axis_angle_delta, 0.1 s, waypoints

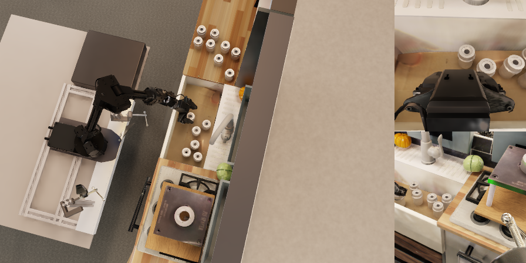R 294 202 -27, 66 -4 -75, -1 -100 4, 47. Camera 399 -114 1241, -5 20 -98, 97 24 0

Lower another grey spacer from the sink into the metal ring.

position: -0.2 -0.2 -1.5; rotation: -0.75 0.64 0.17 1.0; gripper: 4.8
